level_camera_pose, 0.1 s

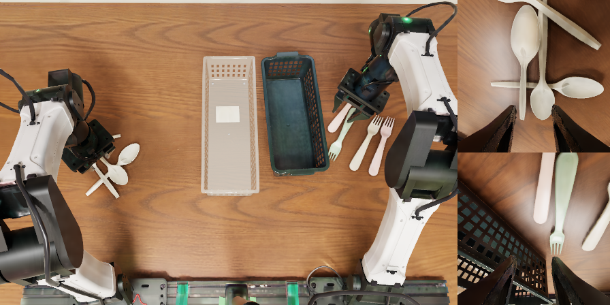R 272 797 368, -25 95 -17, 81 11 -57, 36. L -280 812 258, 0 100 -6, 71 4 70, 37. Camera 888, 1 95 32, 100 -1 0
R568699342475595483581511443036 L430703314500600494571504570037

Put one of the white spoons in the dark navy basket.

R568701344472595483578512439036 L429702317500600497569502572036
